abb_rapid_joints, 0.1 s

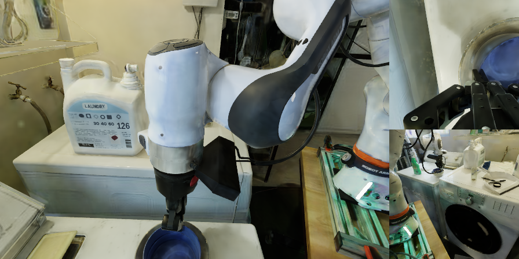R joints 15 30 35 -103 -21 129 40, 448 476 116, -2 3 -100, -32 95 3, 3. Camera 323 689 479, 36 -80 -48, -90 -42 3
MoveAbsJ [15.1,30.4,34.9,-103.0,-20.8,129.4,39.8], vmax, fine, tool0;
g_MoveTo 2.8;

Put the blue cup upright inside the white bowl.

MoveAbsJ [15.0,30.0,35.0,-103.6,-20.8,129.6,39.8], vmax, fine, tool0;
g_MoveTo 0.2;
